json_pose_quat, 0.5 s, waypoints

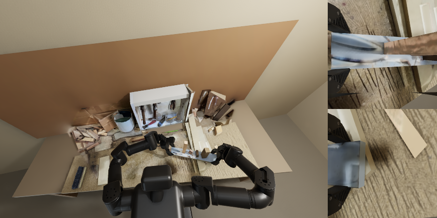R 274 -482 77, 7 25 -97, -96 27 0, 79. L 372 -139 83, -14 -48 -86, -96 28 0, 67. Camera -57 -53 1244, 63 -3 -77, -8 -100 -3
{"right": {"position": [0.274, -0.482, 0.077], "rotation": [0.104, -0.599, 0.790, 0.077], "gripper": 0.079}, "left": {"position": [0.372, -0.139, 0.083], "rotation": [0.208, 0.580, -0.772, 0.157], "gripper": 0.067}}

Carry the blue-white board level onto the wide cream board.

{"right": {"position": [0.301, -0.535, 0.076], "rotation": [0.098, -0.654, 0.745, 0.086], "gripper": 0.038}, "left": {"position": [0.348, -0.183, 0.082], "rotation": [0.194, 0.639, -0.725, 0.170], "gripper": 0.027}}
